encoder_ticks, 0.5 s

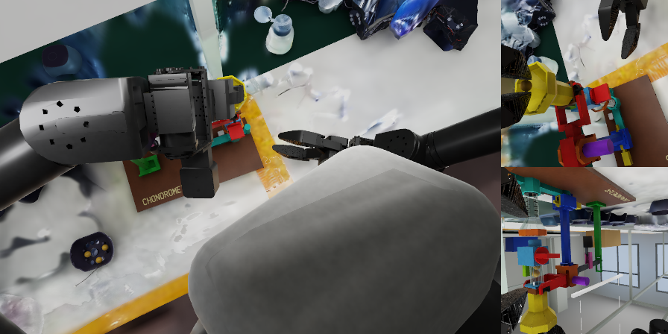R joints -62 -59 130 -104 37 11 -60, 323 -89 141, 50 86 8, -1 -8 100, 84. L joints -81 42 -77 -124 -34 -26 -75, 401 -14 303, 38 -32 -87, 38 91 -17, 14. Camera 145 34 873, 19 -7 -98, -34 -94 0
1344,1381,3532,868,2470,2173,1368,84,1126,2523,1176,640,1664,1748,1193,14

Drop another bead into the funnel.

1344,1381,3532,868,2470,2173,1368,84,1125,2523,1176,641,1664,1749,1193,29
